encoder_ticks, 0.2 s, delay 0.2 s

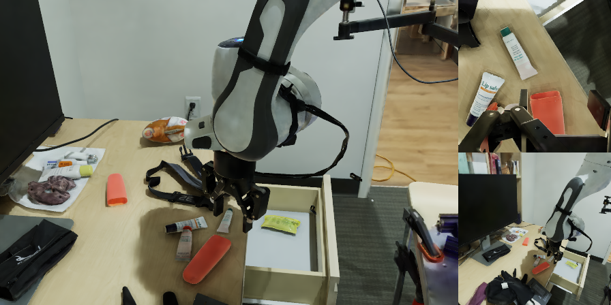R joints -10 27 -4 -139 14 169 -89, 462 -138 56, 2 0 -100, -88 47 -2, 66. Camera 315 563 631, 18 -84 -51, -98 -21 0
1934,2360,1997,469,2210,3965,1039,66

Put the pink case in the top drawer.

1972,2368,1997,502,2166,3923,1031,66
